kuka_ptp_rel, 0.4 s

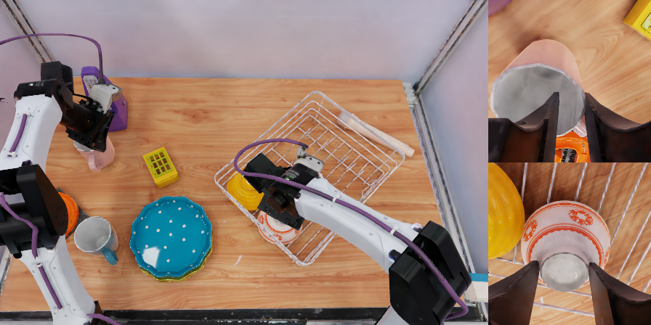R joints 43 102 76 -56 23 71, 278 -98 90, 36 -21 -91, -49 -87 0, 53. L joints 10 123 110 -61 15 38, 452 369 107, 29 -20 -94, -49 -87 4, 25. Camera -14 13 891, 47 -2 -88, 0 -100 2

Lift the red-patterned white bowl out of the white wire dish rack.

R: PTP_REL {A1 0.14, A2 -0.03, A3 0.00, A4 -0.17, A5 0.42, A6 0.11}
R: GRIP(6.5)
L: PTP_REL {A1 -0.75, A2 0.87, A3 10.84, A4 -10.45, A5 -1.34, A6 -4.58}
